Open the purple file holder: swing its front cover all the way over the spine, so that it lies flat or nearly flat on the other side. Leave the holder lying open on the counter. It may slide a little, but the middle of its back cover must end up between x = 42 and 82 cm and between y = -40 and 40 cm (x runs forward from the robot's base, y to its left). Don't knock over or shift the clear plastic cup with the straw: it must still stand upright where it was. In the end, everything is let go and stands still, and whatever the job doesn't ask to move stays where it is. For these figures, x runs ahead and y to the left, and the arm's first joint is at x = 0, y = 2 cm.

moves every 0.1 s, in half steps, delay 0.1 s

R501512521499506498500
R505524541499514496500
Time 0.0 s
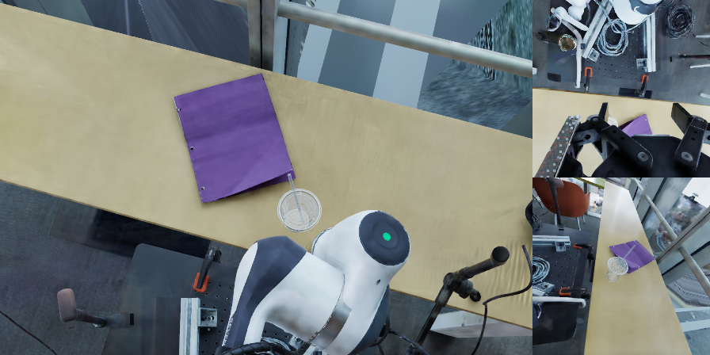C574 R507760272472596494404473510088e471686170

R505536566498522494500
R504544584498526494500
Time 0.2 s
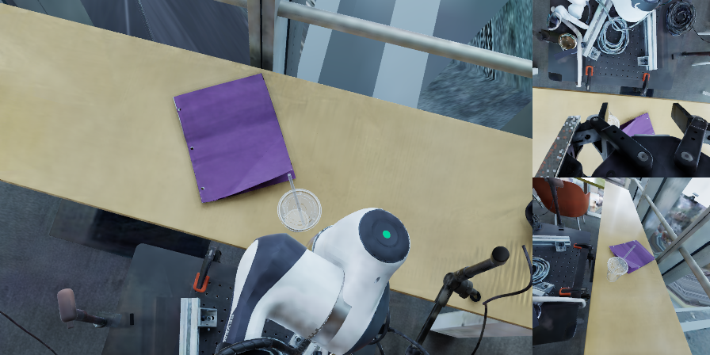C574 R508761274473596494404474513088e471685171

R500542585497524497500
R499540590497526497493
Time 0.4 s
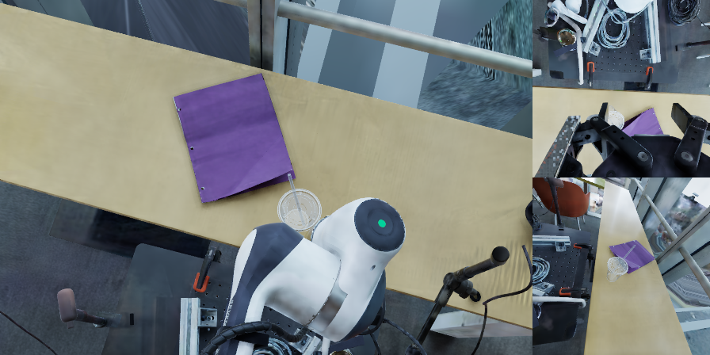C574 R508764280475597496405476518088e472683175

R503536593497526497493
R505530599499528496495
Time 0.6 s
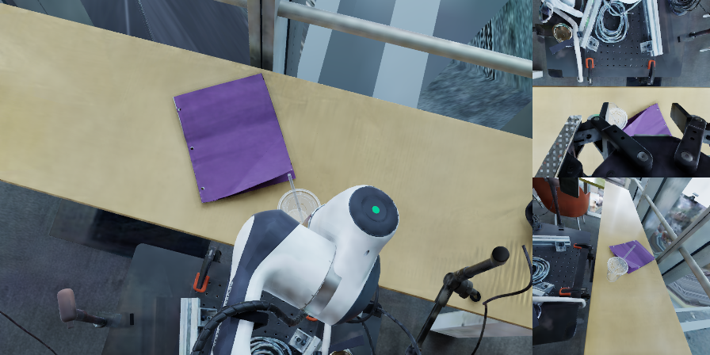C574 R508768285476597496406477524083e473681181

R506526602498528494500
R507526606496526495500
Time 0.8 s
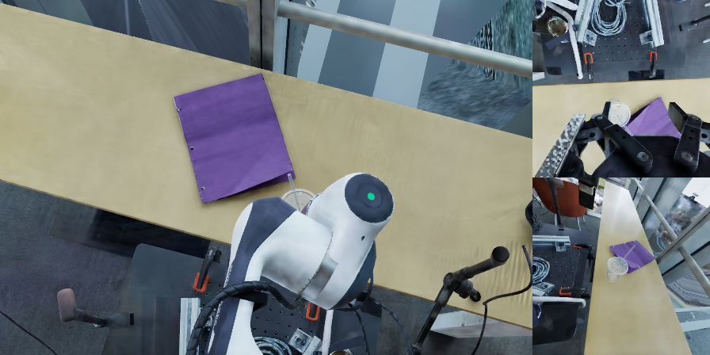C574 R509771291477597497407479530081e474680186

R507526606497526497500
R506528609497526497490
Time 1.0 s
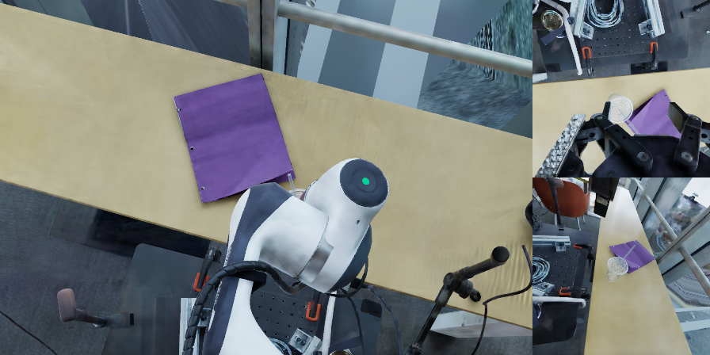C574 R509773297479598498409481535081e476679192

R507528611497526497490
R508528608497526497493
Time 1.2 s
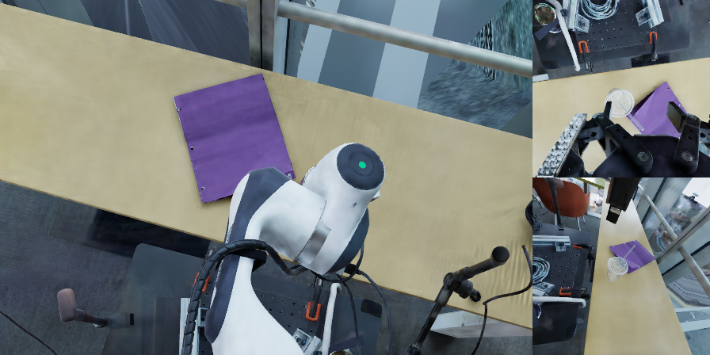C574 R510776304480598499411482541074e477678199

R507528611499526496495
R507528611499526496495
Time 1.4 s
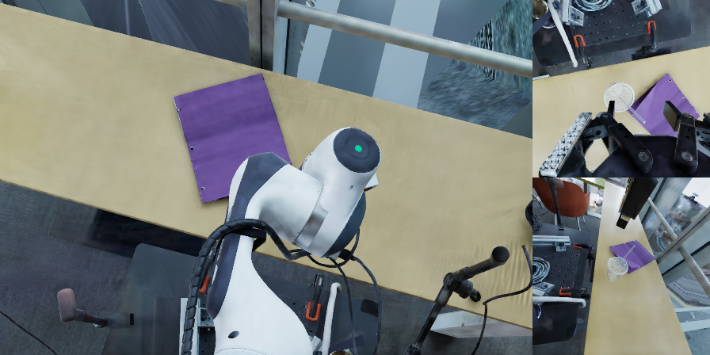C574 R510778311481598499413484546071e478677205

R506528609499526496495
R506530609499526496495
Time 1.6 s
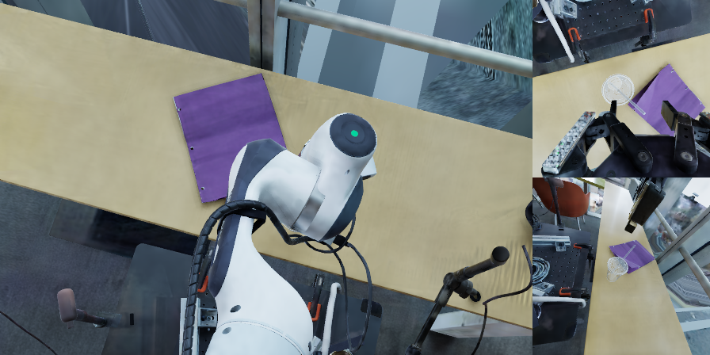C574 R511781318483598500415485551065e479677212

R507532611499526496495
R506532609499526498500
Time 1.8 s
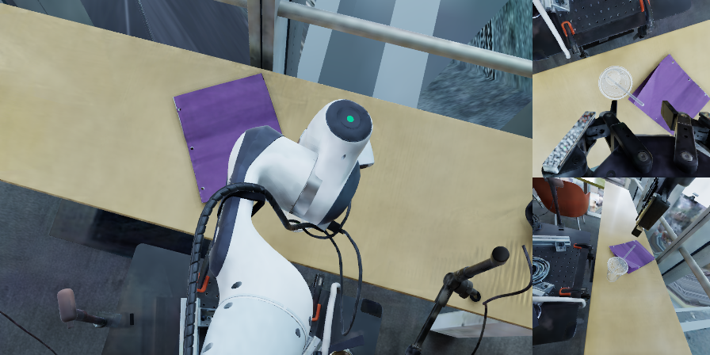C574 R512783324484599500418487556062e480678218

R506534609499526498495
R507536611499526496495
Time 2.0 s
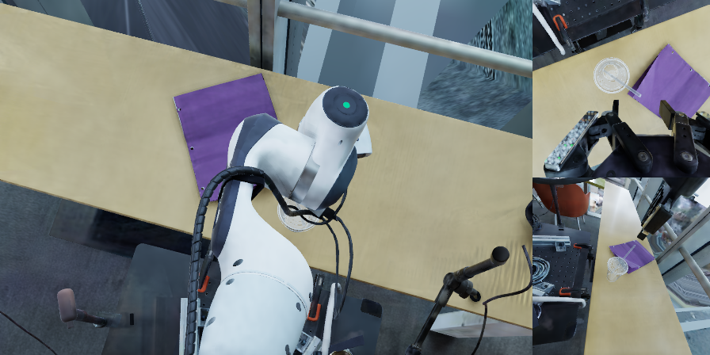C574 R512786331485599500421488561059e481679225

R506534609499526496500
R506538609499528496500
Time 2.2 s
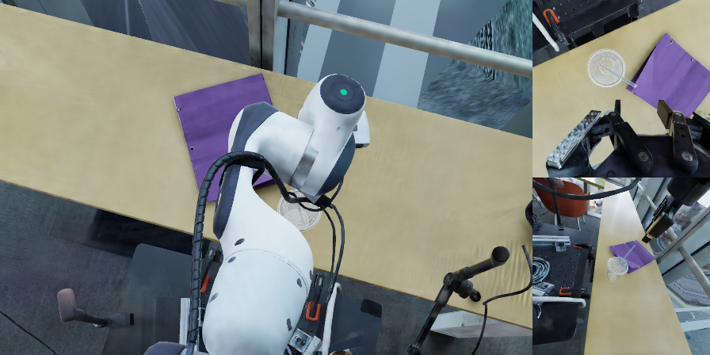C574 R513789337487599501425490565055e482681231

R506540609499528496500
R507542606499528496500
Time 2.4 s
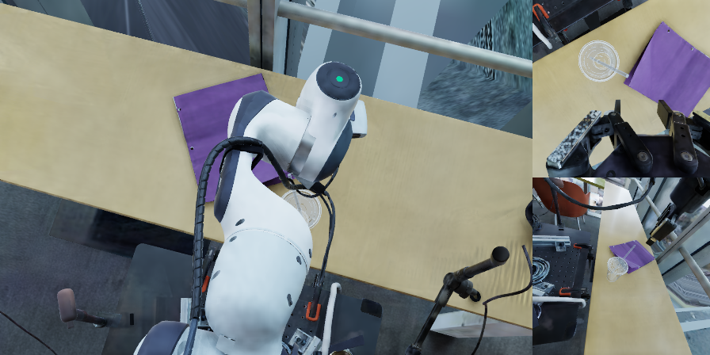C574 R513792344488599501429491570055e483683237

R507546604499528496493
R507550604498530494493
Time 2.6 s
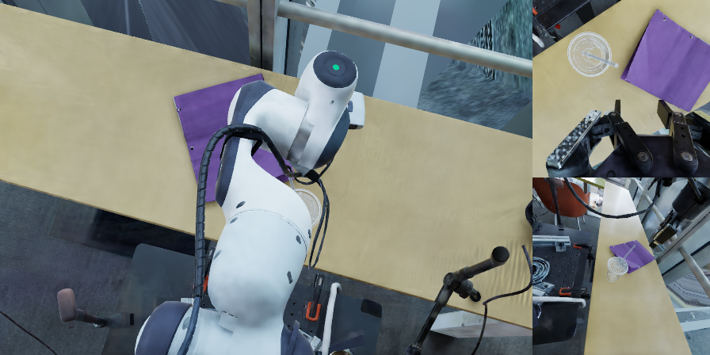C574 R514795350489599501433492574054e484686243

R507552600498530494495
R508558597500530494500
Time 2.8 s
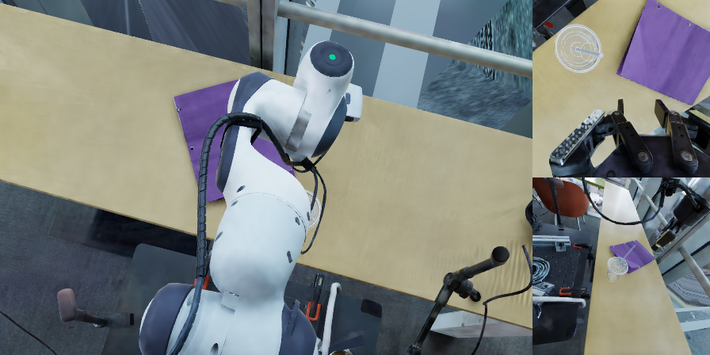C574 R514799356491600501439494579048e484690249

R511564592500530494500
R511566588499530492500
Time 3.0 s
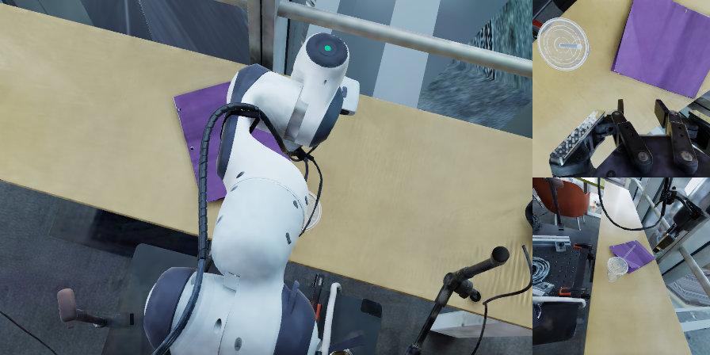C574 R514804362492600501444495583048e485694255

R512570577499532492500
R510568567499530492500
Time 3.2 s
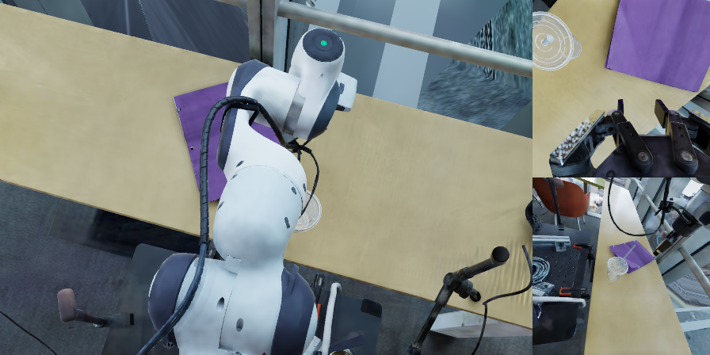C574 R514809367494600501450496587048e485698260

R510562556499528492500
R509552548499524492500
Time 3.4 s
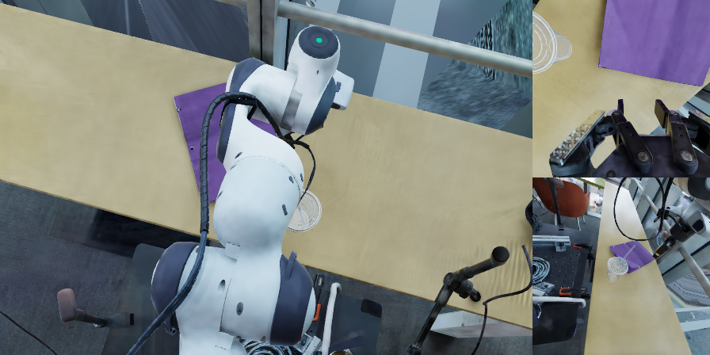C574 R515815370495600501456497590048e485702264

R510534537500518494500
R509526531500516496500
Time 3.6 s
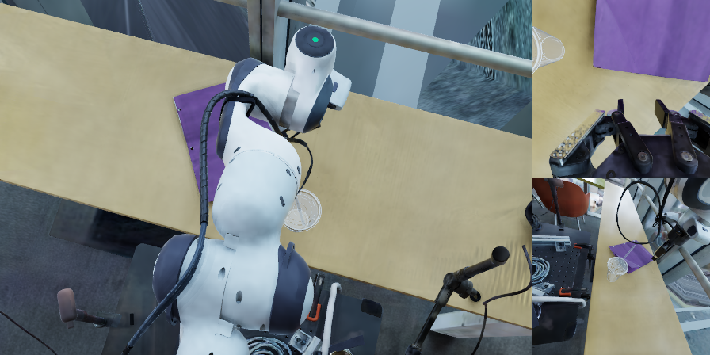C574 R515820373497600500461499592048e485705268

R509520524500514496500
R508518521500512496500
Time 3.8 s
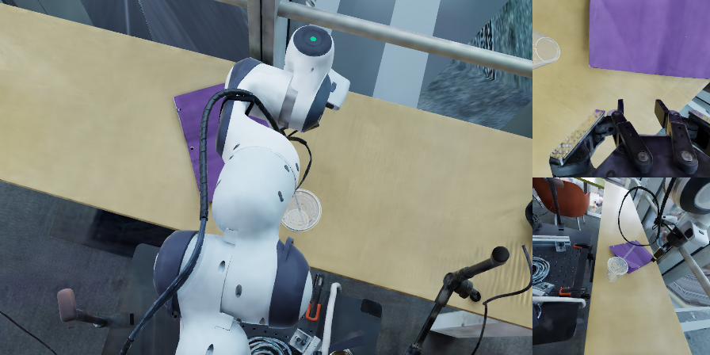C574 R515822374497600500464499593048e484707269

R504518518500510496500
R502518516500510496500
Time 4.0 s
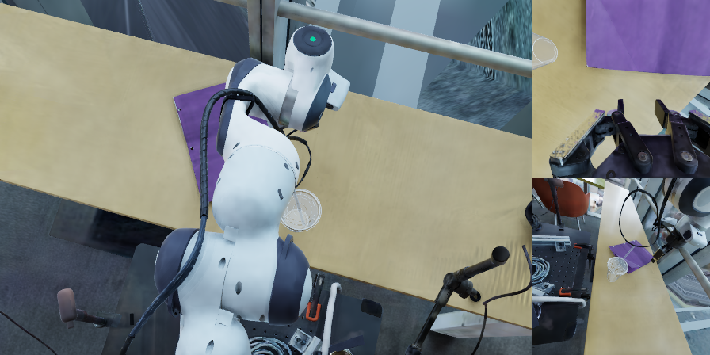C574 R515824374498600499466500594048e484708270

R502516516500510496500
R504516516501510497500
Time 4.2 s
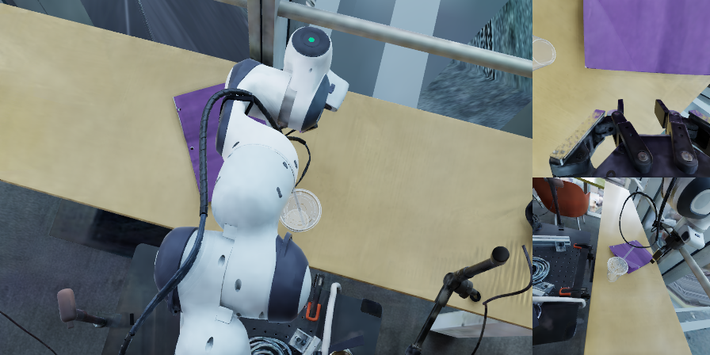C574 R515825374498600499468500595048e484709271

R506512515503508497500
R506506515503506497500
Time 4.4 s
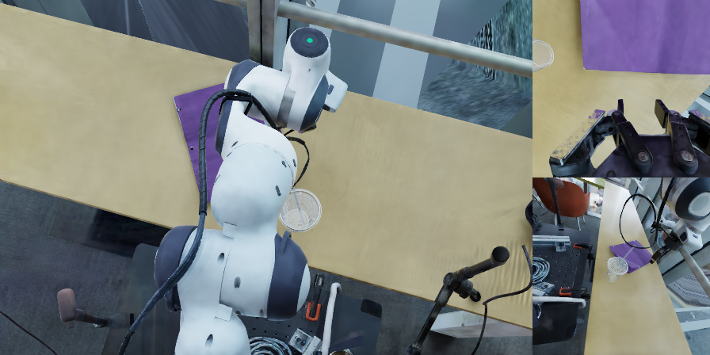C574 R515827375499600499469501595048e484710272

R503502514
R502498512
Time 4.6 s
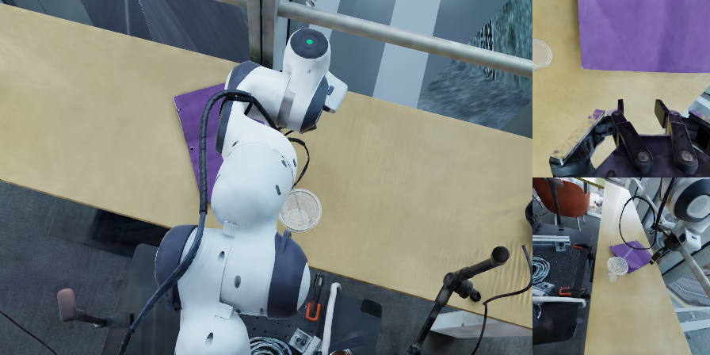C574 R516827375499600499470500595048e484711272

R502496512
R502496512
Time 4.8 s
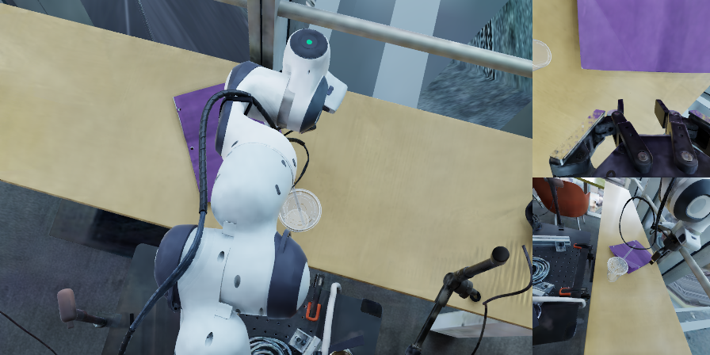C574 R516828375499600499470500596048e484711272

R502498510
R500500506
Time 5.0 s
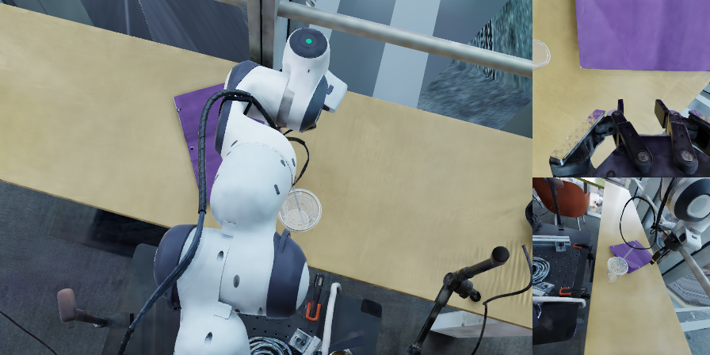C574 R516827376500600500471500596048e484711272

hold
hold
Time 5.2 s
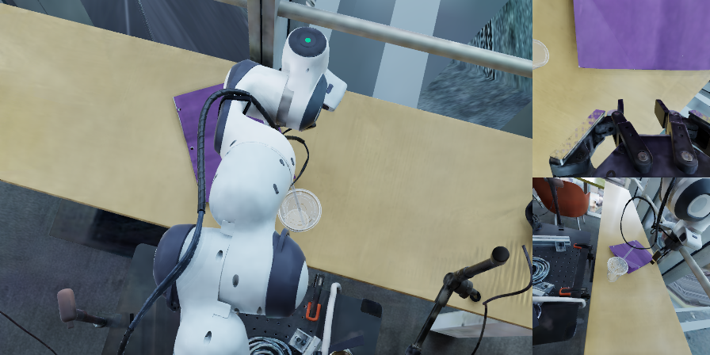C574 R516827376500600500471500596048e483711272

hold
hold
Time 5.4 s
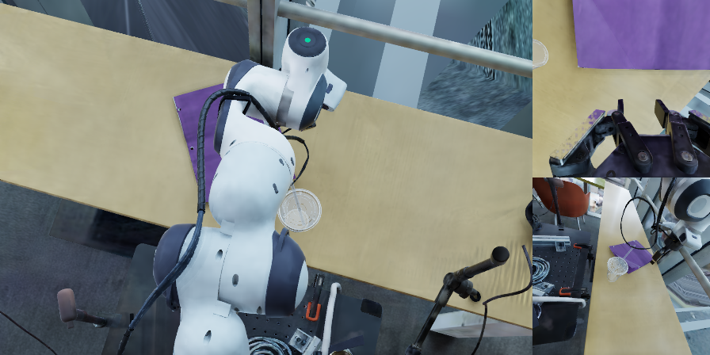C574 R516827377501600500472500596048e483711273

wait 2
R499520498
R500542494
R502570489
R504590483
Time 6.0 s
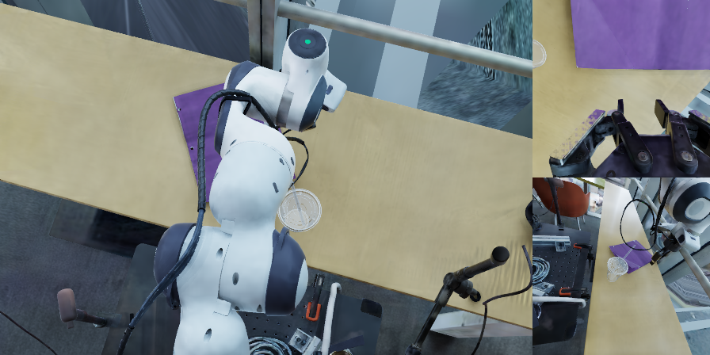C574 R516830377501600500472500596048e483712273

R504582482
R503584480
